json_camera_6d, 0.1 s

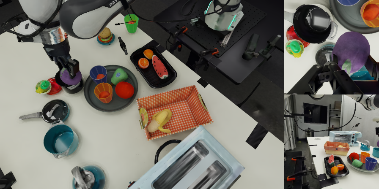R -271 -82 699, -7 55 83, 82 51 -26, 51. Camera 811, 0 -46 -89
{"arm": {"position": [-0.271, -0.082, 0.699], "rotation": [0.573, -0.661, 0.485, 0.816, 0.514, -0.265], "gripper": 0.051}}

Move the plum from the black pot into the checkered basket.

{"arm": {"position": [-0.154, -0.082, 0.713], "rotation": [0.614, -0.673, 0.413, 0.789, 0.540, -0.294], "gripper": 0.011}}
